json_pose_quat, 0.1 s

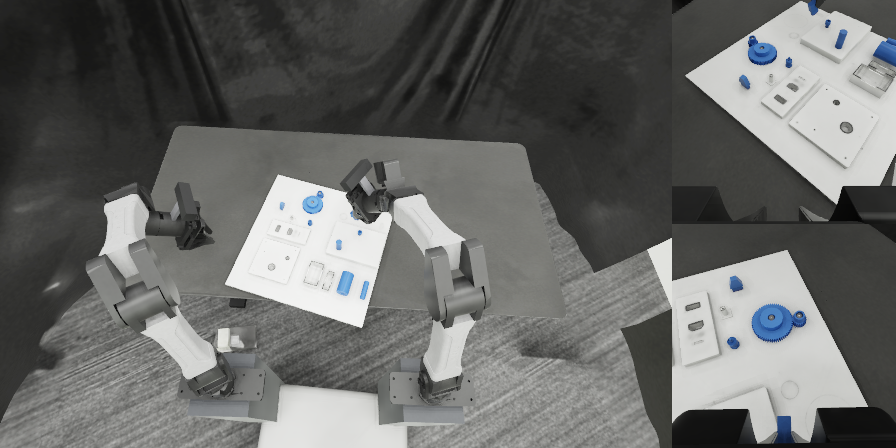R 432 -72 76, 38 57 -73, 82 -57 -2, 9. L 341 318 99, 30 -71 -64, -91 -41 2, 28. Camera -92 -14 961, 49 0 -87, 2 -100 1
{"right": {"position": [0.432, -0.072, 0.076], "rotation": [0.179, -0.825, -0.428, -0.324], "gripper": 0.009}, "left": {"position": [0.341, 0.318, 0.099], "rotation": [0.240, 0.761, -0.489, 0.353], "gripper": 0.028}}

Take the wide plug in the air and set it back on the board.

{"right": {"position": [0.437, -0.088, 0.087], "rotation": [0.102, -0.863, -0.335, -0.363], "gripper": 0.000}, "left": {"position": [0.332, 0.322, 0.107], "rotation": [0.232, 0.760, -0.497, 0.348], "gripper": 0.027}}
